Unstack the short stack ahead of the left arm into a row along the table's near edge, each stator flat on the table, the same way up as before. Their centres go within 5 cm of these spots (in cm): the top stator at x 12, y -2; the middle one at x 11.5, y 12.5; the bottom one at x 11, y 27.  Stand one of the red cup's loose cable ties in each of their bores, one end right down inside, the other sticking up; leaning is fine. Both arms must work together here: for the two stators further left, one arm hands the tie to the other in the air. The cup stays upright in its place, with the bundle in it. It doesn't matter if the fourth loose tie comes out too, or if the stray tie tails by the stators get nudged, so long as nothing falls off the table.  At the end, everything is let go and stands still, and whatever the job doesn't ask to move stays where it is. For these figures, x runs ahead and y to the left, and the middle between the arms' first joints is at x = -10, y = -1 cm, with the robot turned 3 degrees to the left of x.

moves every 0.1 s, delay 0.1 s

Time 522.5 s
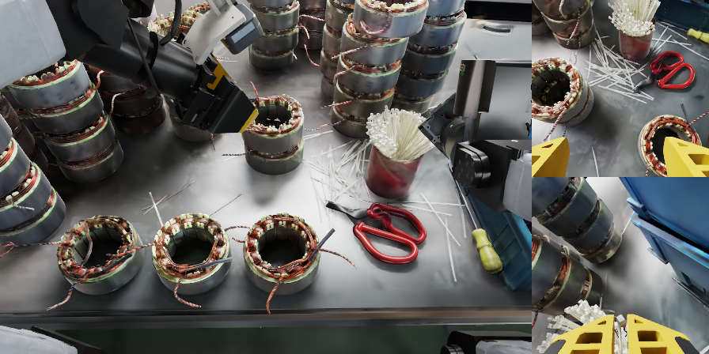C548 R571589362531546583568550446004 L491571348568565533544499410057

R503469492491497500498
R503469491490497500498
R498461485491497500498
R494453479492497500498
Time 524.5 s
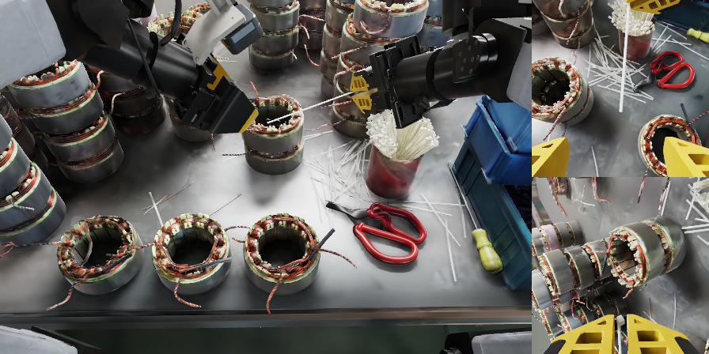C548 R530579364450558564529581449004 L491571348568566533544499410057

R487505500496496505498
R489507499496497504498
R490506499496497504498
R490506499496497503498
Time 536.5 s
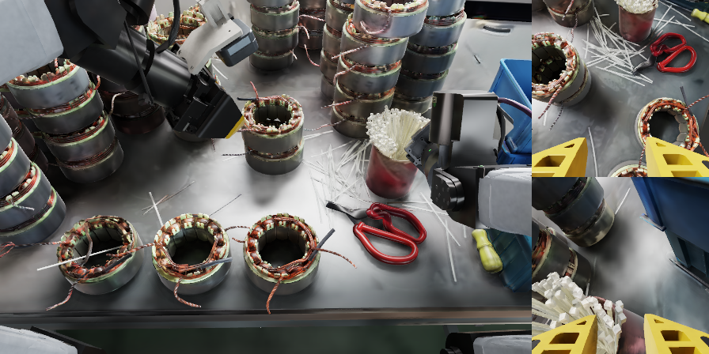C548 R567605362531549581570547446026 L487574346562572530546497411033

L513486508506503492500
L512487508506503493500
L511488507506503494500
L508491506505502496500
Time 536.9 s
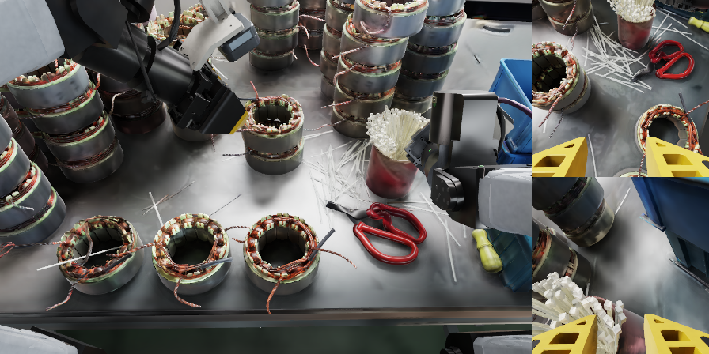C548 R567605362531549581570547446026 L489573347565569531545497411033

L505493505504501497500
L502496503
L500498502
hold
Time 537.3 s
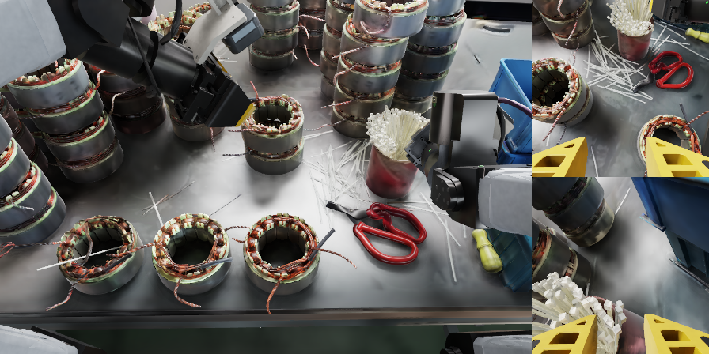C548 R567605362531549581570547446026 L491571348568565532544499410033

hold
L499502500
L499502500
L499501500
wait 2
R501499501501500500474
R501499500501500500474
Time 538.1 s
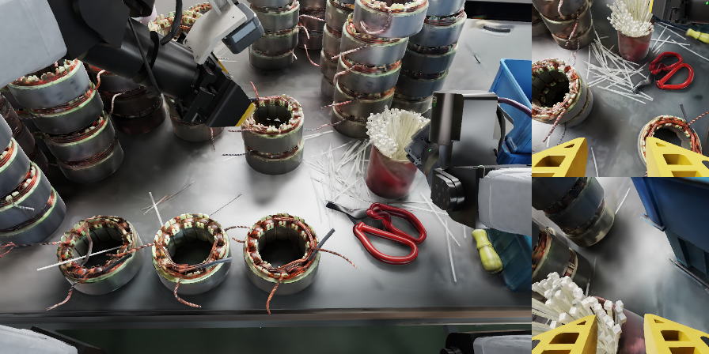C548 R567605362531549582570547446017 L491571348568565532544499410033

R500499500501500500492
hold
hold
hold
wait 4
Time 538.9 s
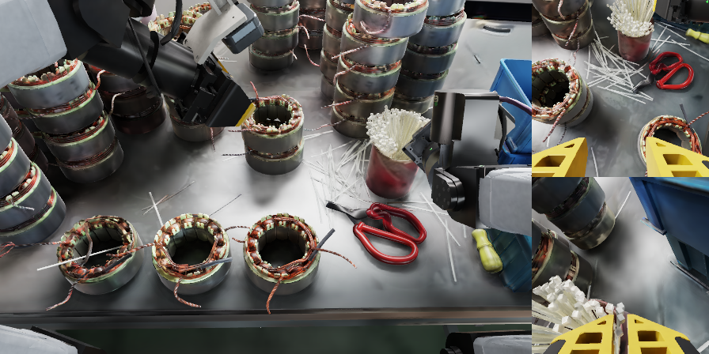C548 R568604362531548582569547446004 L491571348568565532544499410033

hold
hold
hold
hold
hold
R500502499
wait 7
R501497499499500500498
R502495499
R504487498497499500498
R506479497496499501498
R509468497495499500498
R509462497495499500498
R508462495493498499498
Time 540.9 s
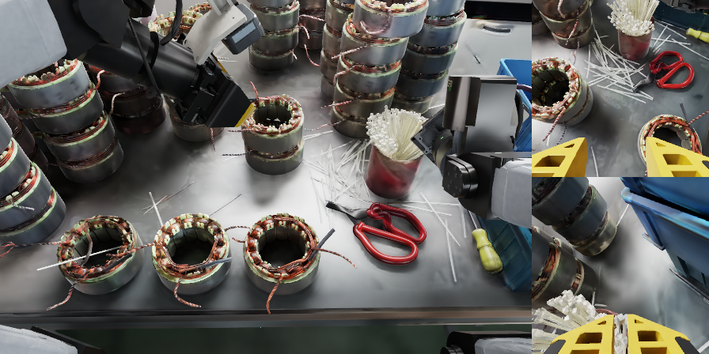C548 R570597362531548582568549445004 L491571348568566532544499410033

R507464493491498499498
R506465492490497499498
R505465490490497499498
R501458483491497498498
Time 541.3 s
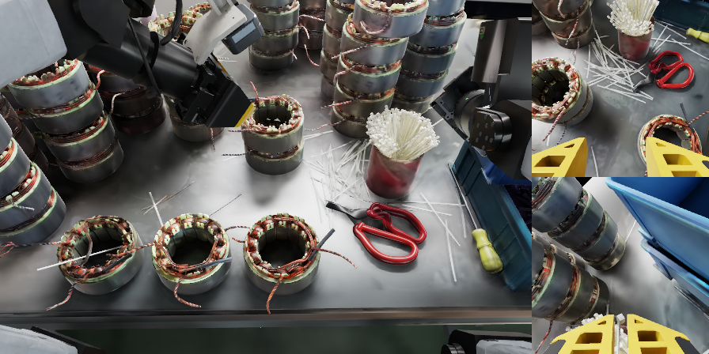C548 R573583363531549581567549444004 L491571348568566532544499410033

R497450476492497498498
R482463478491494506498
R469480483489490515498
R456507490486487524498
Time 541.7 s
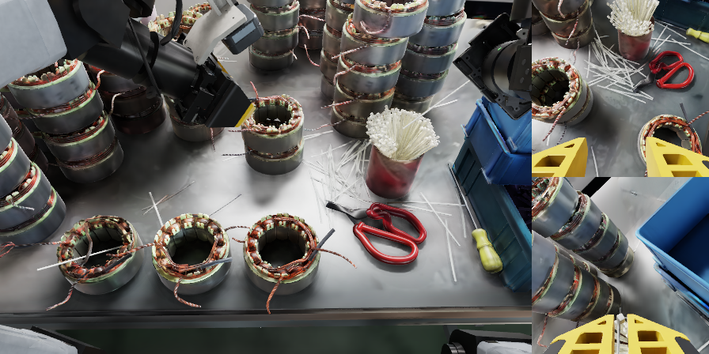C548 R572566360529549582567550446004 L491571348568566532544499410033

R446523495484485530498
R441528499484484533498
R439524501486484534498
R438517502488485535498
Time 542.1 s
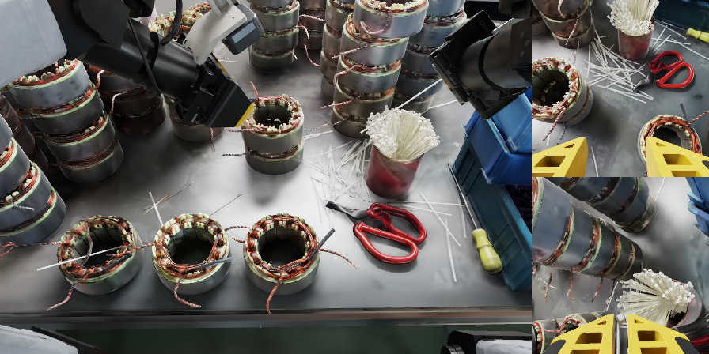C548 R558571360504563578560561448004 L491571348568566532544499410033

R438512504490485535498
R439510504491485535498
R440508506492486535498
R446506506494487531498
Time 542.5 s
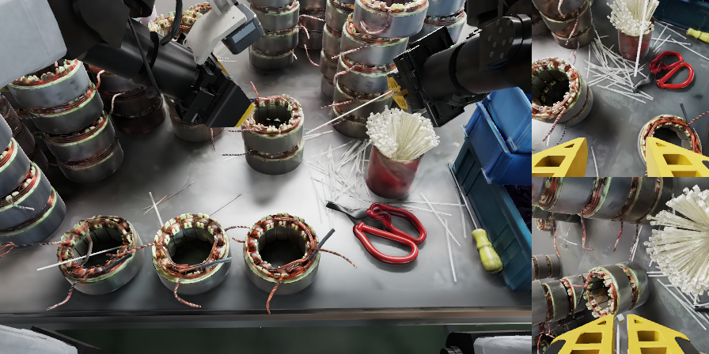C548 R542577362473566570544573448004 L491571348568566532544499410033

R451508505494488528498
R463505504495491521498
R472501503497493516498
R482498502499495511498
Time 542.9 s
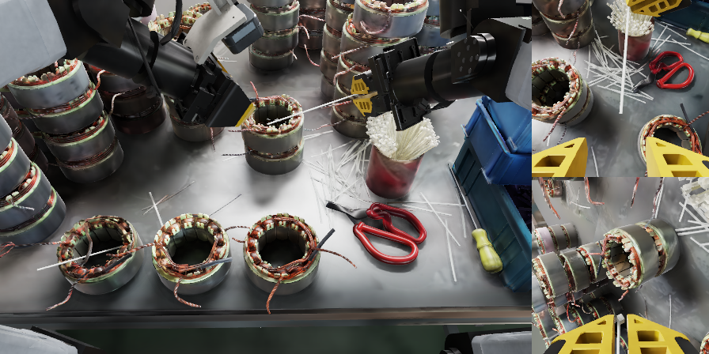C548 R530580364452561563530579447004 L491571348568566532544499410033

R488499500499496507498
R491501500498496504498
R493502499498497503498
R494502499498497502498
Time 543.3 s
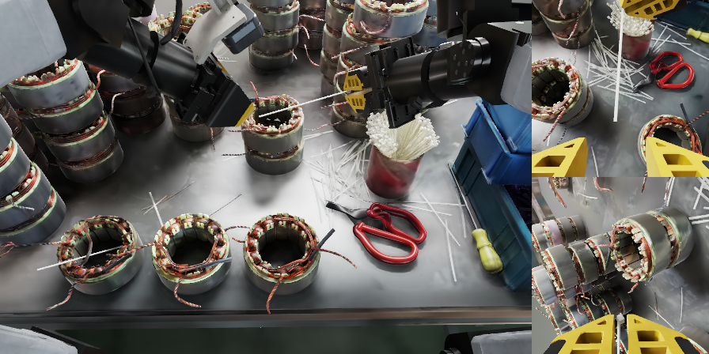C548 R528579364447557563526581448004 L491571348568566532544499410033

R494502499498497502498
R495502499498497501498
R496501499
R498498499
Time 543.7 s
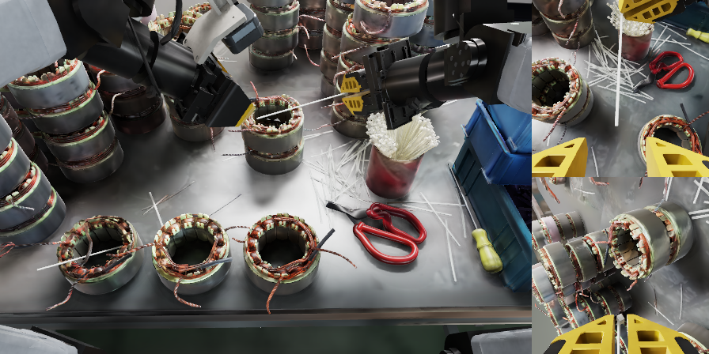C548 R527580364445557561525581447004 L491571348568566532544499410033

R499497500
R500497500
R500497500
R500498500
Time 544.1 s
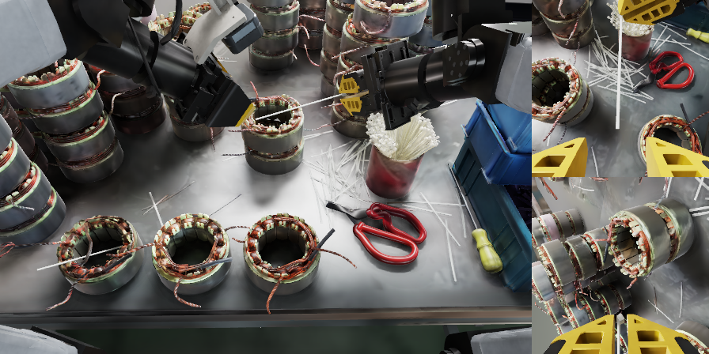C548 R526580364445557560525581447004 L491571348568566532544499410033

hold
hold
R501502499
R501501499
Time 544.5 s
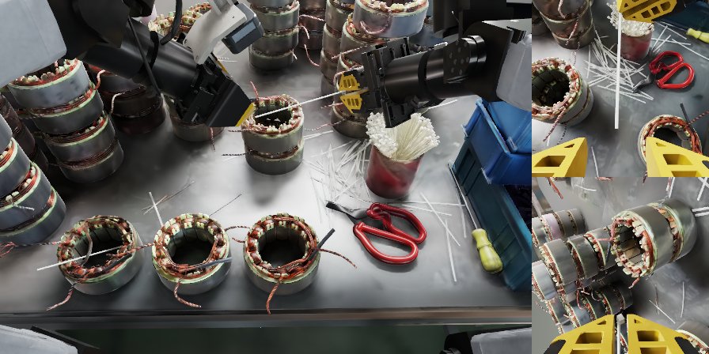C548 R526579364444557561525581447004 L491571348568566532544499410033

hold
hold
hold
hold
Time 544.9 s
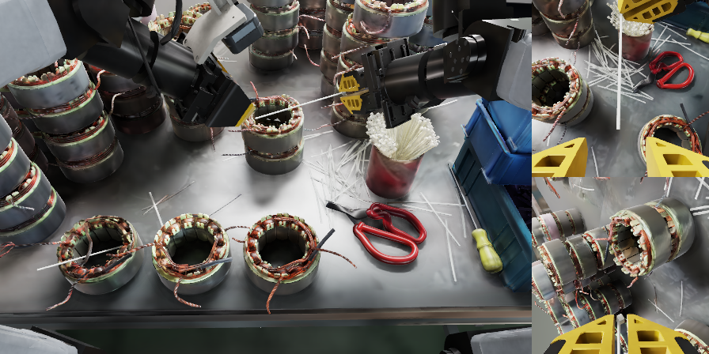C548 R526579364444558560526580447004 L491571348568566532544499410033

L503503501
L506507503
L515515507500501500500
L523523512
L526529515500502500500
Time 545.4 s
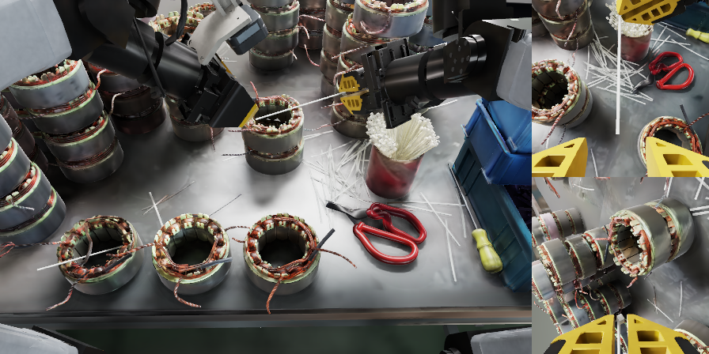C548 R526579364444558560526581447004 L493572349568566532543499410033

L525531515
L519524513
L514516510
L508510507
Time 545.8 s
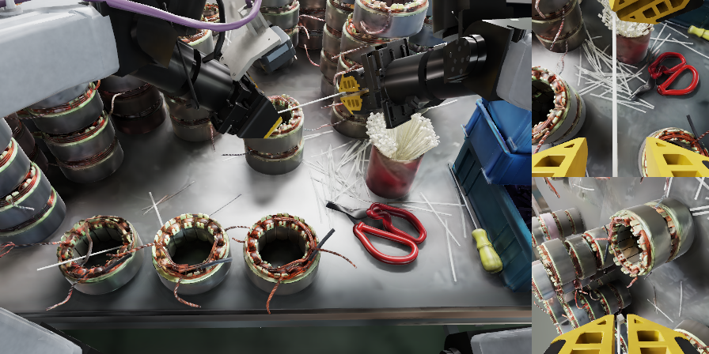C548 R526579364444558560526581447004 L500579352569567529541498409033

L504508505
L503509503
L502511501
L502511501
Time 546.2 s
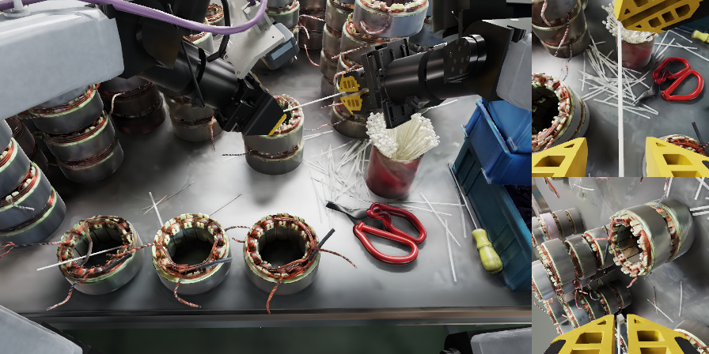C548 R526579364444558560526581447004 L501579354569565531541500409033

L502511500
L502508500
L502504501
hold
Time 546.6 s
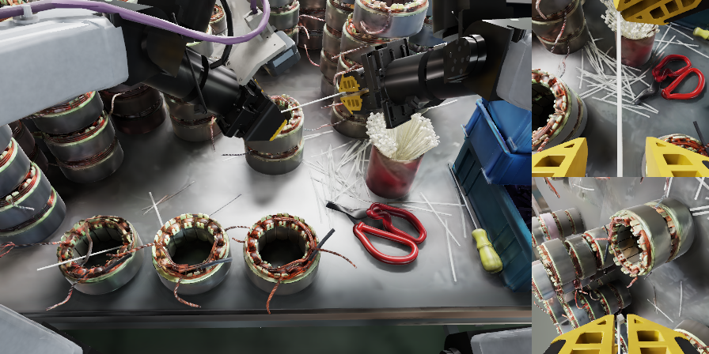C548 R526579364444558560526581447004 L501582353569566531542499409033

hold
hold
hold
hold
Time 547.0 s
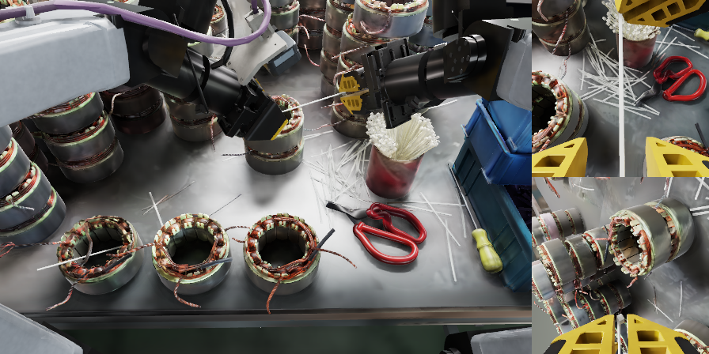C548 R526579364444558560526581447004 L502582354569566531542499409033

L500501499500501500466
L500501499500501500466
L500500499500501500488
hold
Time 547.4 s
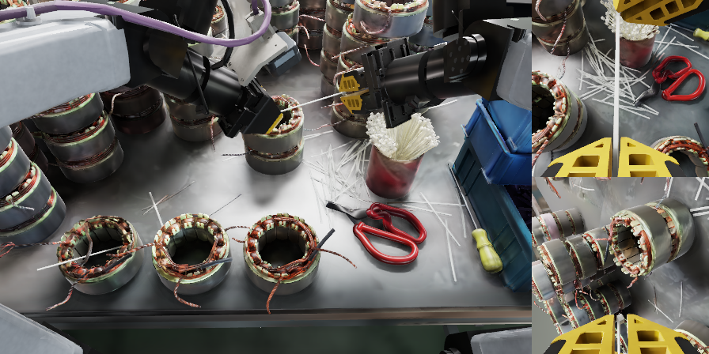C548 R526579364445558560526581447004 L502582354569566531541499409001

hold
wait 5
R500501500500500500524
R500501500500501500524
R500501500500501500516
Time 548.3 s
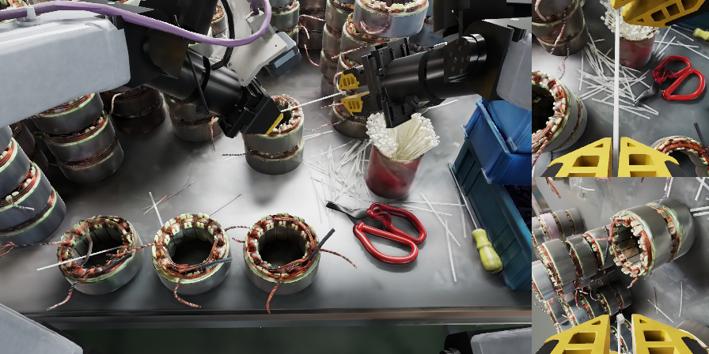C548 R526579364445558560526581447025 L502582354569566531541499409001

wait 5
R505499499 L494499497
R509497498 L488500494
R522496495501501498500 L473501481497498503499
R534495492502502495500 L459501469494496506499
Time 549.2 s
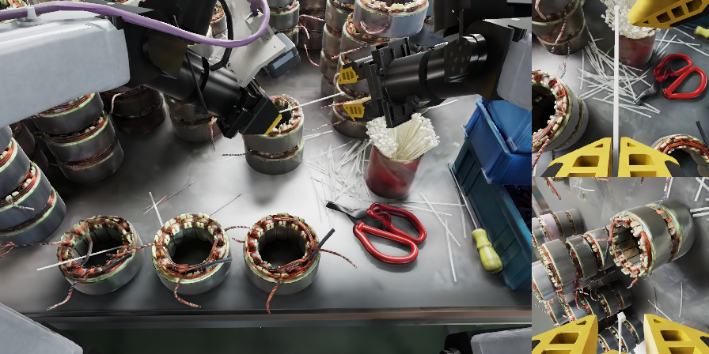C548 R527579364445558561526581447025 L500583354568566530541499409001

R541497486504504487500 L448498453490491512499
R540499481506505480500 L443498443486487518499
R540505478507506473500 L441506438482484523499
R545515477506509470500 L437513437478481526499
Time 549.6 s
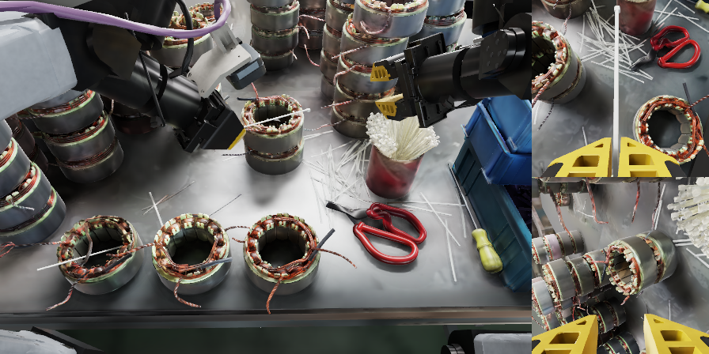C548 R539577362456559568531581450025 L487581342559575530548497412001

R549523478505512468500 L436515440477479528499
R551524480504513467500 L436512442477477529499
R549523485506514466500 L438508445479477529499
R547521490508514465500 L440507446480476529499
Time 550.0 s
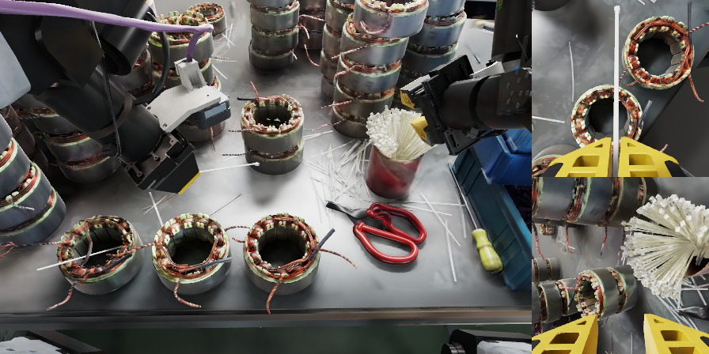C548 R551583355481564575547573450025 L471586326533592519563494422001

R540523498510514465500 L450518457481480527499
R535521504511514465500 L461529467481483526499
R525517509512512469500 L476542482483488522499
R522511512512512472500 L487552492483492519499
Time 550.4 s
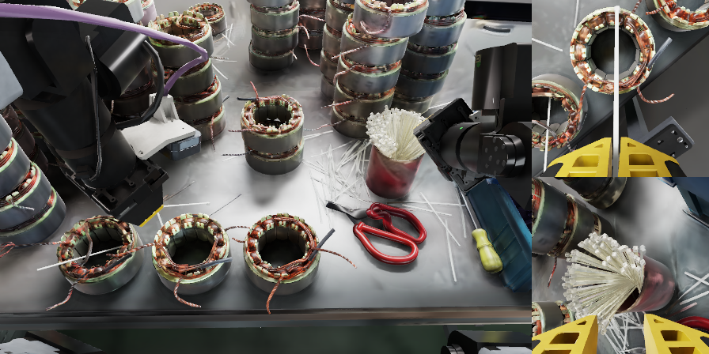C548 R560595352509563577562557446025 L460591317510599507576497434001

R519501512512510478500 L494548501487494515499
R516497512510508483500 L498540508493495511499
R513493508508506489500 L499527508498496508499
R509494506506504492500 L498518506499497507499
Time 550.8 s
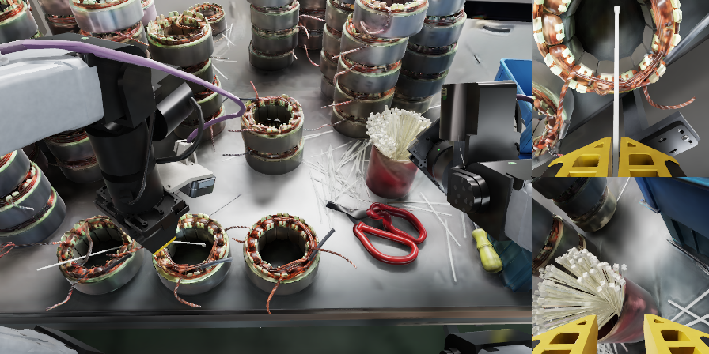C548 R564599354526554580568549445025 L460606316498599490578495438001

R507495503504503495500 L496510502500498506499
R505499502502502496500 L494506499500498505499
R504501501501501496500 L493503496500498505499
R503502500500501496500 L492503494499498505499
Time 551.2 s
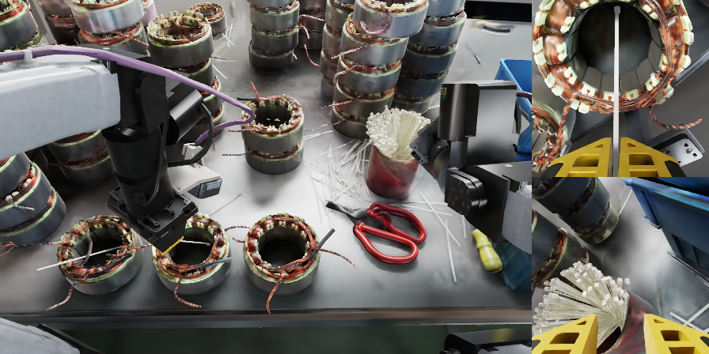C548 R565597355529550582568550446025 L461609319497599490578497438001

R503502500500500497500 L492502494499498505499
L492502494499498505499
L493501495499499504499
L495500495499499503499
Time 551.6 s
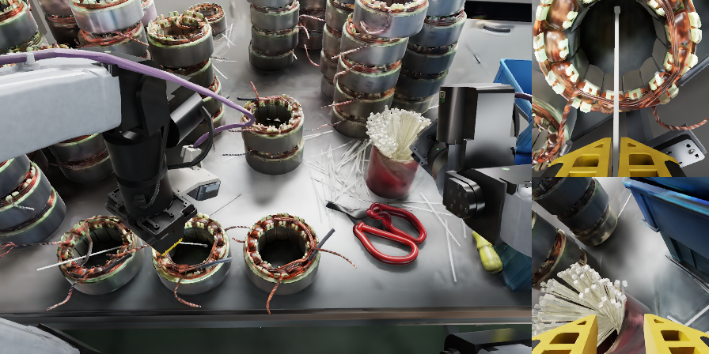C548 R565597355530548582569548446025 L460610318495599490579498439001

L497499496
L498499496
L498499496
L498499496
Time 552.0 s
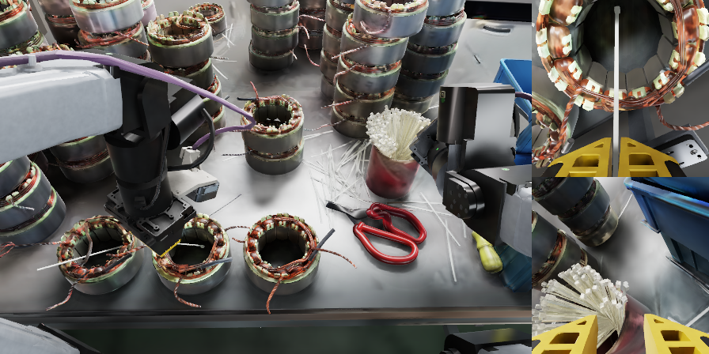C548 R565597355530548582570548446025 L459610318493599490580500440001

L499498497
L499498498
hold
hold
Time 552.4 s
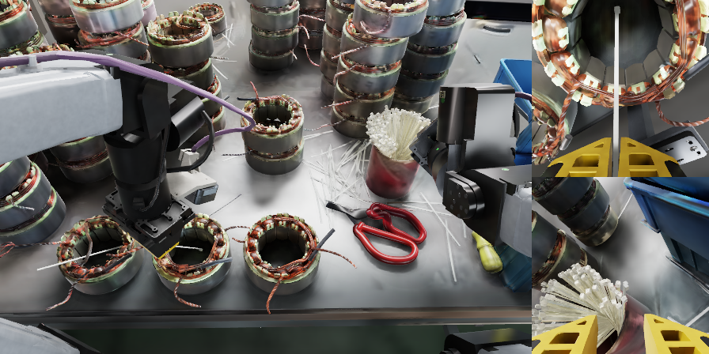C548 R565597355530548582570548446025 L459610317492599489580500440001

hold
hold
hold
hold
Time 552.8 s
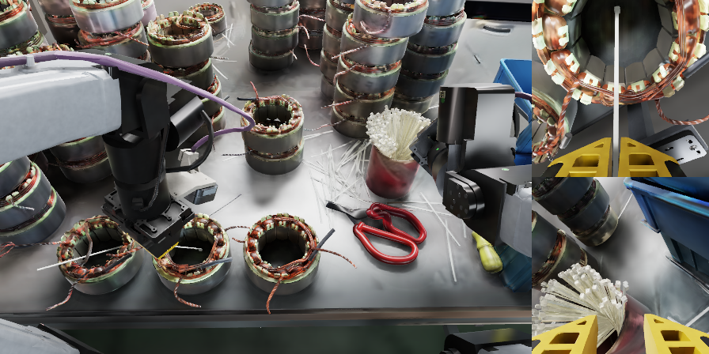C548 R565597355530548582570548446025 L459610317492599489580500440001

R500502502500500500488 L501500501500500499533
R501504505500500500489 L501500501500500499533
R504508511500501500494 L501500501500500500521
R507510516
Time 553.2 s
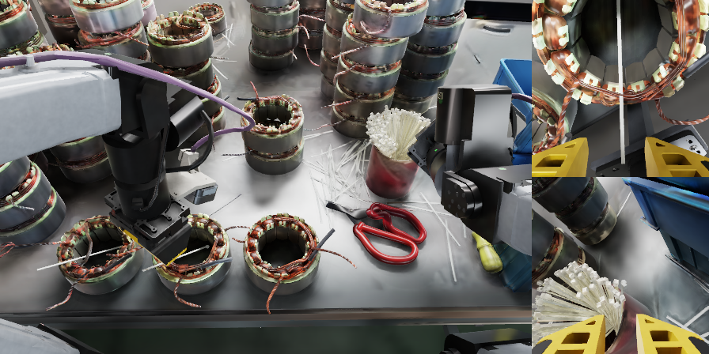C548 R566599356531550581570546445015 L459610317492599489580500440033

R508509519 L501494502
R507507521503499501500 L501488502
R503502519504498501500 L501470505
R500499517505497501500 L500456508
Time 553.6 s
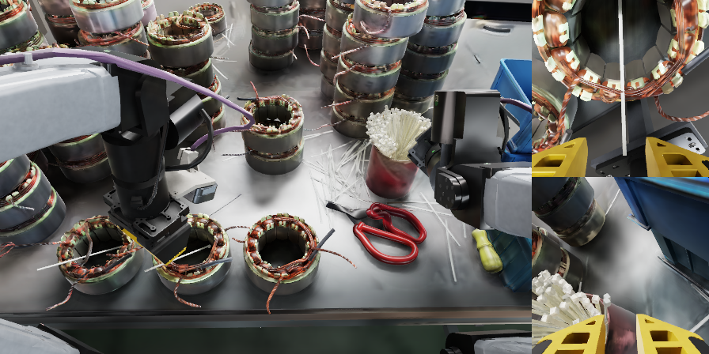C548 R569605360534552579568544442015 L459608317492599489580500440033

R498495514505497501500 L488452511506500495500
R498494511505497501500 L476457511509501492500
R498494508504498501500 L463465510513501489500
R497494506503498501500 L463466513517504486500
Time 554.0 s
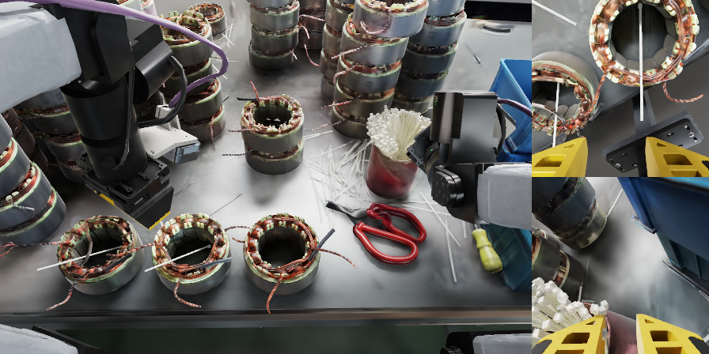C548 R569606363533550580568546443015 L454594322497600498582502443033

R497495505502498501500 L471471515517507486500
R497496505502498501500 L479476517515509486500
R497496505 L490483516512510489500
R498496504 L496486515510509491500
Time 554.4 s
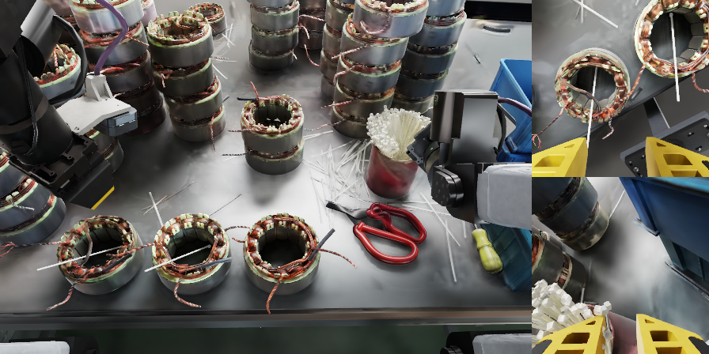C548 R569606363533549581568547444015 L440586324508599513584500445033

R498496503 L503490513508509493500
R499496502 L505491512507507495500
R500497502 L505493511506505496500
R500497502 L505494510505503496500
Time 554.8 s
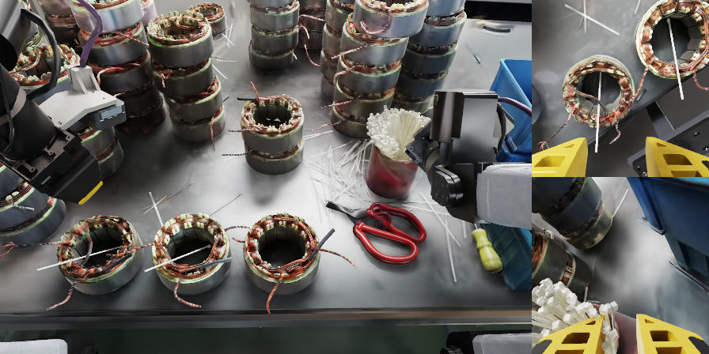C548 R569605364531549581569547445015 L440585325512598515581499441033

R501497502 L504494510505502496500
R501497501 L504494510505502497500
R501497501 L503495509505501497500
R500497501 L502497508504501498500
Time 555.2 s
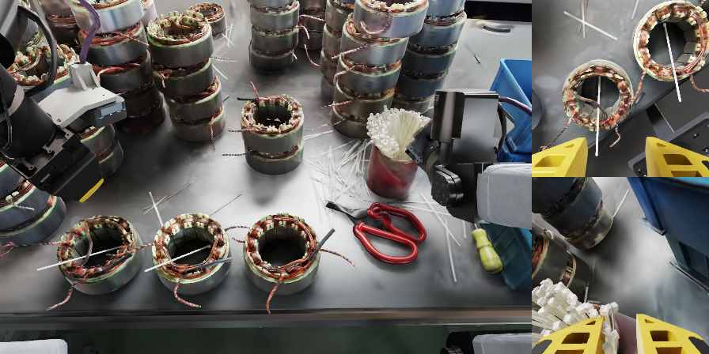C548 R569605364531549581569547445015 L440584326514598517580499440033

R500497501 L501498506
R500497501 L500499505
R500498501 L499499504
L499500503
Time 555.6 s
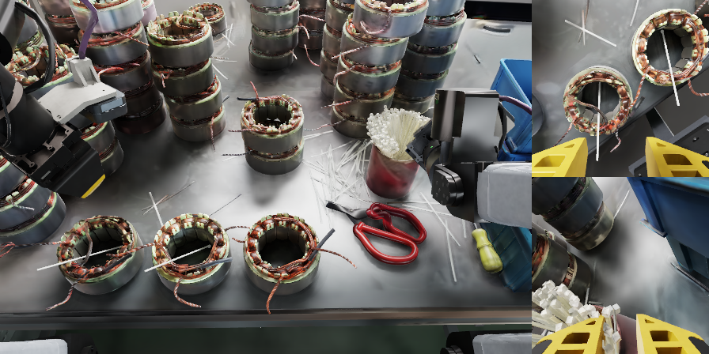C548 R569605364531549582569548445015 L441583327516597518579499439033

hold
hold
hold
hold
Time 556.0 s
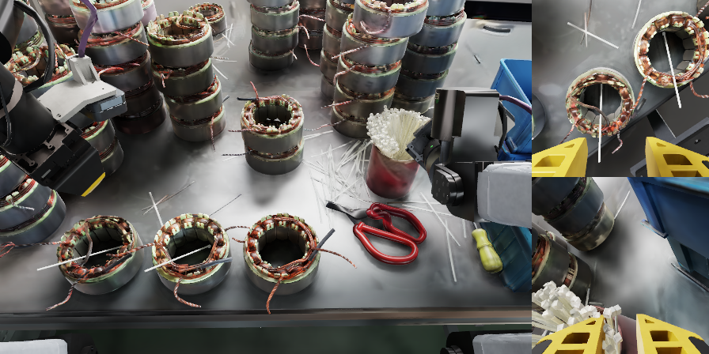C548 R569605364531549582569548445015 L441583327516597519579499439033

R499498497501498499500
R498497495503497499500
R498497495503497499500
R497497492506494498500
R495502489507491496500
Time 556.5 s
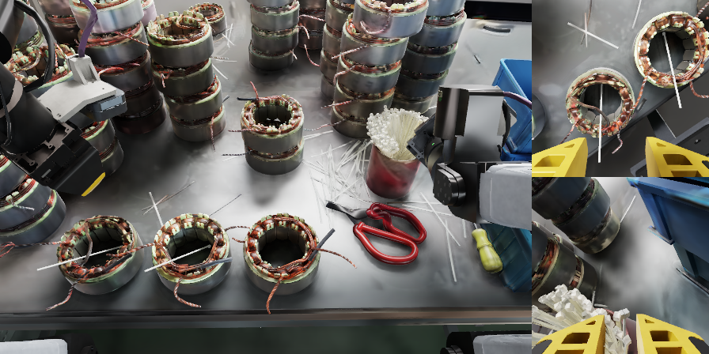C548 R568602364530546584570549448015 L441583327516597519579499439033

R495504488507490496500
R494501492511487495500
R493497496515484494500
R492497497517481493500
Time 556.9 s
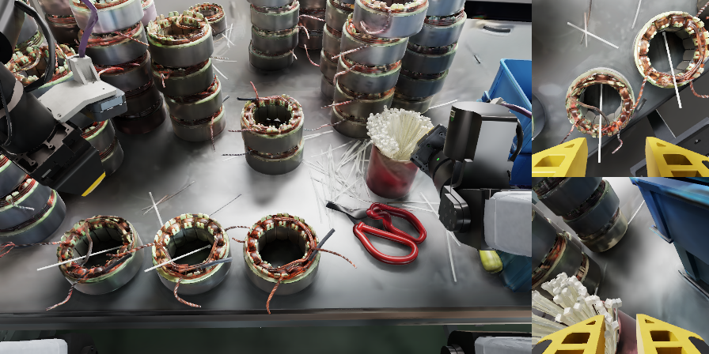C548 R569603362525539589576549457015 L441583327516597519579499439033

R490495499519479493500
R488494501519478492500
R486491500520477492500
R484486499519480493500
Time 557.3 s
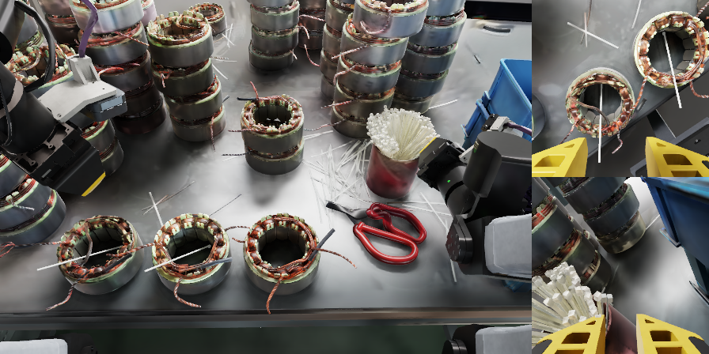C548 R570606362512526596583550476015 L441583327516597519579499439033

R484483497517483494500
R485483496513488495500
R489489495508492497500
R491497493504495498500
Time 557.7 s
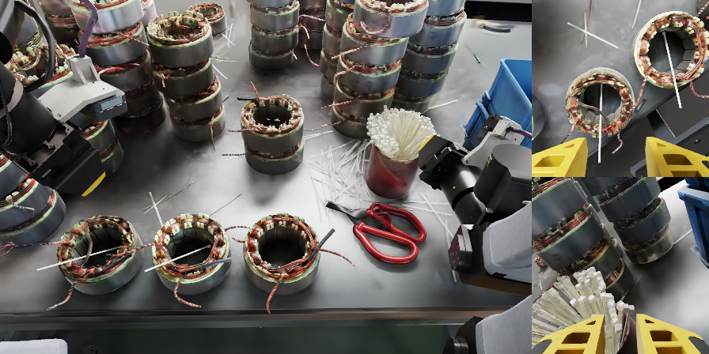C548 R568602363501511599588547494015 L441583327516597519579499439033

R493504493500497500500
R495507492
R496507494
R497504496
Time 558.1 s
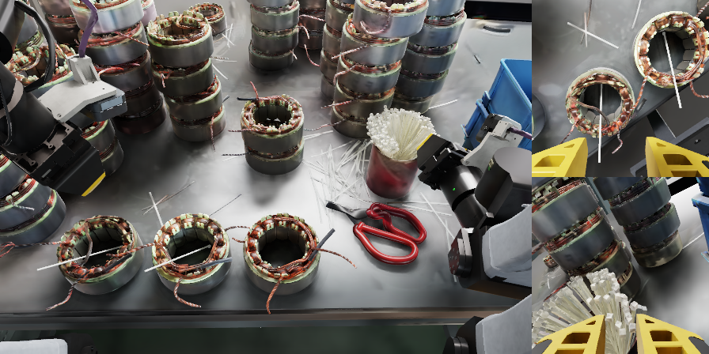C548 R566601362498509600588547498015 L441583327516597519579499439033

R499501498
hold
hold
hold
R500499501501500500533
